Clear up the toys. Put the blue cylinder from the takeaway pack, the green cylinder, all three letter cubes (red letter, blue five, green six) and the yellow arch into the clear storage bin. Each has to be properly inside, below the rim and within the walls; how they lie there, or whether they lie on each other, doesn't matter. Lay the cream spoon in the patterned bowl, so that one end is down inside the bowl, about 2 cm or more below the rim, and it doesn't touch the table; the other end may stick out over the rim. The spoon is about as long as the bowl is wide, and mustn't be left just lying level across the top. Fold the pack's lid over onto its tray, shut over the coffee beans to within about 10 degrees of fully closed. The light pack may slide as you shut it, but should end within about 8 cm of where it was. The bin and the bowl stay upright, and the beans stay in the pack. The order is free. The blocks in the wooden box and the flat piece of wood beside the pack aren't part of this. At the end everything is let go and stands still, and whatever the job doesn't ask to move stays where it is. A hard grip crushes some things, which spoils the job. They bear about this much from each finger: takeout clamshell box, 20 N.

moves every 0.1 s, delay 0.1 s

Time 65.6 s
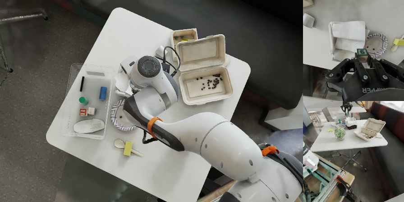C579 R479770314484599504487502401030e560658229

R430498475497499493490
R430498478497499493490
R437500482498499494490
R443501486498500495490
R455507491498500495490
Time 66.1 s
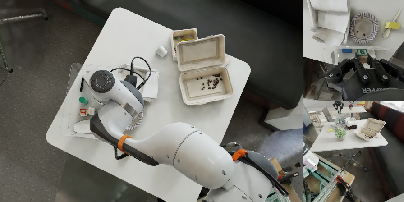C579 R453767301491600502489501401030e548665228

R464513495498500495490
R474528499498500494490
R481542501498499494490
R487555503498499494490
R491563503498499495490
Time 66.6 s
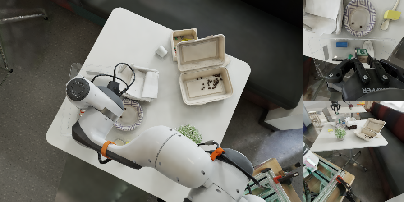C579 R441773296496600502489501401030e539675229

R494562505498500496490
R494557506
R494548507
R494542507
R495535506
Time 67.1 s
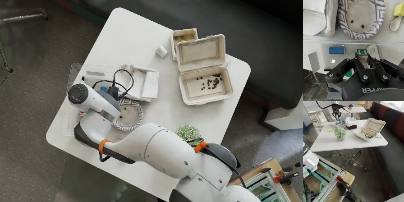C579 R441794296501600499490500401030e533686232

R495531506
R495527505
R496525505
R496518505
R496512505
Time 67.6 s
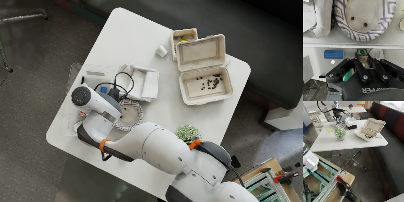C579 R440804296500600499490499401030e531692234

R496507505
R497504504
R498504504
R498505504
R499505503
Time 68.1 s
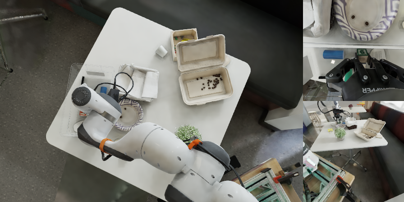C579 R440805296500600500490500401030e531694234

R499504502
R499503501
hold
hold
hold
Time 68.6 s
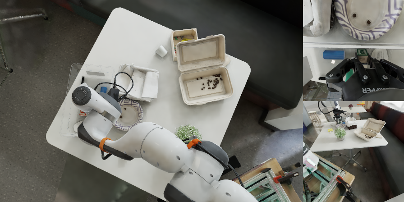C579 R439807297500600500489500401030e530695234

R501498499
R501499499
R502499499
R502499499
R502499499
R502499499
R502499499
R502499499
R502499499
R502499499
R502499499
R501499499
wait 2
R501498499500499500514
R501498500500499500512
R501498499500500500512
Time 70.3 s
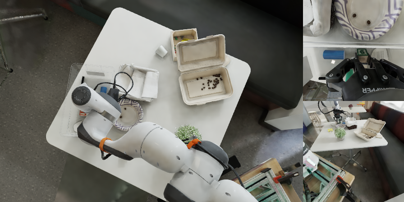C579 R439807297500600500490500401033e530695234

R501498499500500500506
R501483499
R501469499
R502447497
R504430494
